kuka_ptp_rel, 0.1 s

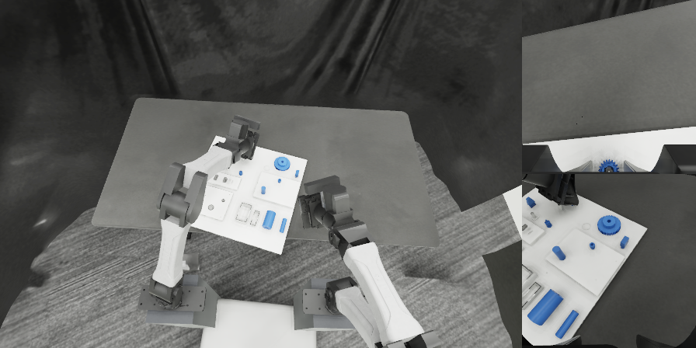R joints 16 52 40 -32 -3 -2, 241 -175 123, 67 24 -70, 33 -94 -2, 61. L joints -21 130 94 -5 1 0, 536 42 20, 69 -28 -67, -37 -93 1, 35. Camera -92 -14 961, 49 0 -87, 2 -100 1

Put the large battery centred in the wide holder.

R: PTP_REL {A1 3.07, A2 3.12, A3 2.00, A4 -1.49, A5 2.91, A6 4.72}
R: GRIP(63.1)
L: PTP_REL {A1 0.12, A2 -1.76, A3 -0.35, A4 -1.79, A5 0.09, A6 0.09}
L: GRIP(34.6)
